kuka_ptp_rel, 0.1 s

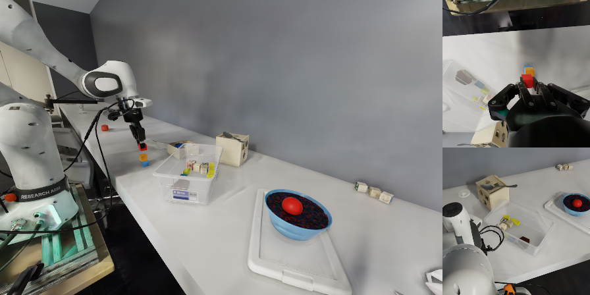R joints -2 -42 11 -170 5 137 7, 327 34 115, 14 -4 -99, 5 100 -3, 29. Camera 63 -749 370, 67 67 -32, 71 -70 5

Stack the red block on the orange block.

PTP_REL {A1 0.02, A2 0.63, A3 0.29, A4 -0.25, A5 0.04, A6 0.86, A7 0.17}
GRIP(0.2)
